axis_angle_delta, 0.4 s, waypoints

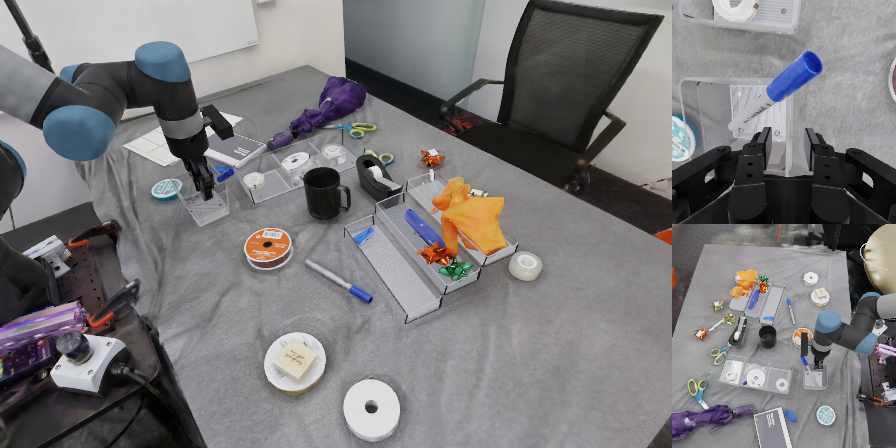R 404 3 108, -1 13 -99, 1 -99 -13, 30. Camera 273 -730 604, 40 62 -68, 81 -58 -6

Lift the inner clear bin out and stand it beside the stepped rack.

position: 0.0 0.2 -0.3; rotation: -0.01 -0.62 0.79 0.1; gripper: 3.0
